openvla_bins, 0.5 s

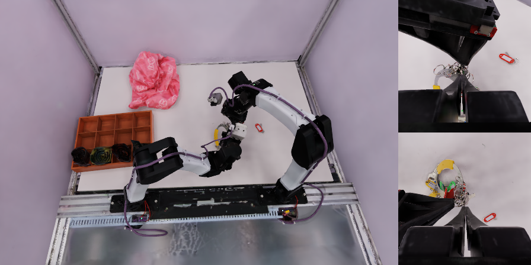R 148 -43 949, -35 37 86, 29 -83 47, 3. L 138 -9 947, 27 -79 56, 95 31 -2, 2. Camera 947, 0 -47 -89

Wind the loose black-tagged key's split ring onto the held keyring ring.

127 120 137 128 128 128 0 127 120 135 129 128 129 0
